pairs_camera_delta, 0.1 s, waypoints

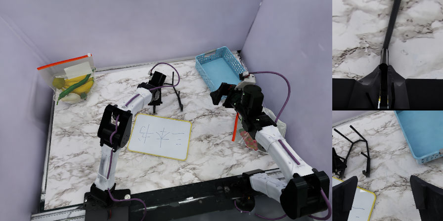R 244 -73 899, -26 -61 75, 93 4 36, 89. L -63 -42 1108, -1 -1 100, 100 -1 1, 12. Camera 971, -1 -48 -88

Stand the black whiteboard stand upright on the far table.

R: position x=+0 y=+0 z=+0 rotation rx=+0.1 ry=+0.0 rz=+0.0 | L: position x=+5 y=-4 z=+4 rotation rx=+0.7 ry=-0.3 rz=-1.0 grip=-12
